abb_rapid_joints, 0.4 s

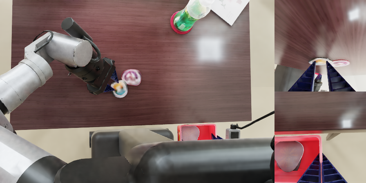R joints 61 -22 18 -114 6 13 -73, 19 -259 -31, 52 1 -85, 1 -100 0, 5. L joints -30 54 -55 -91 91 60 3, 216 135 14, -24 -48 -84, 89 -46 0, 28. Camera 143 212 865, 6 -18 -98, -2 -98 18
T_ROB_R: MoveAbsJ [61.1,-22.0,17.6,-114.4,6.4,12.7,-73.3], vmax, fine, tool0;
T_ROB_R: g_MoveTo 4.6;
T_ROB_L: MoveAbsJ [-30.4,54.0,-54.8,-91.3,91.1,60.1,2.7], vmax, fine, tool0;
T_ROB_L: g_MoveTo 27.6;

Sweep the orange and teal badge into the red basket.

T_ROB_R: g_MoveTo 0.0;
T_ROB_L: MoveAbsJ [-26.3,53.5,-53.7,-97.3,85.0,57.1,-5.8], vmax, fine, tool0;
T_ROB_L: g_MoveTo 27.0;
